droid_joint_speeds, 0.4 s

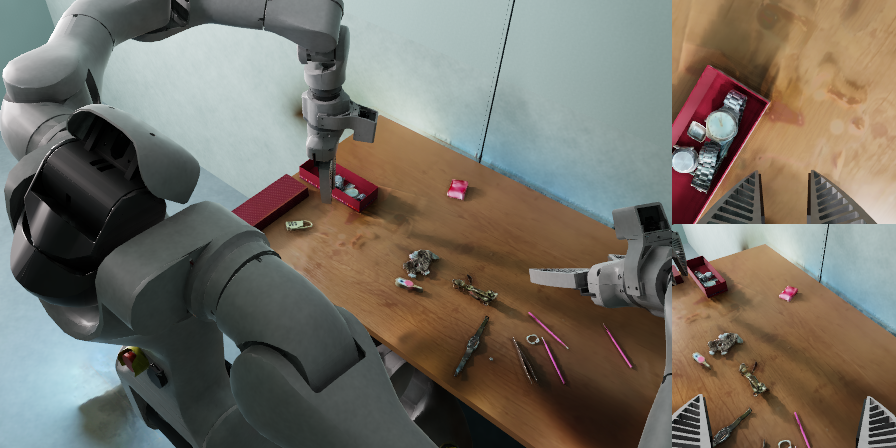R joints -101 -77 29 -109 42 -44 62, 494 -307 232, 41 58 -70, 82 -58 0, 119. L joints -7 43 100 -95 -64 79 -26, 503 203 71, 0 -1 -100, -83 -55 1, 36. Camera -224 -457 983, 52 46 -72, 66 -75 0

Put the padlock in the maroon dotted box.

[0.00, 0.00, 0.00, 0.00, 0.00, 0.00, 0.00, 0.00, -0.29, 0.46, 0.48, -0.35, -2.11, -0.43, 2.04, 0.68]
